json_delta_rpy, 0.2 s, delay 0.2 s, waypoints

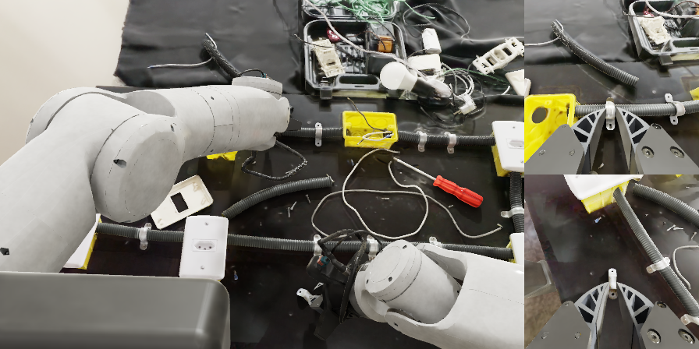R 249 -164 37, 20 38 -90, 88 -47 0, 12. L 602 -57 35, 53 -4 -85, -7 -100 1, 25. Camera 29 -79 819, 50 3 -86, 5 -100 0

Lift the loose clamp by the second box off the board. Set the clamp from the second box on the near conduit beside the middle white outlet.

{"right": {"position": {"x": -0.9, "y": -0.7, "z": 0.4}, "rotation": {"roll": -0.5, "pitch": -0.1, "yaw": 0.2}, "grip": 0.06}, "left": {"position": {"x": -0.9, "y": 2.0, "z": -0.9}, "rotation": {"roll": 0.6, "pitch": 0.4, "yaw": 0.1}, "grip": 0.29}}
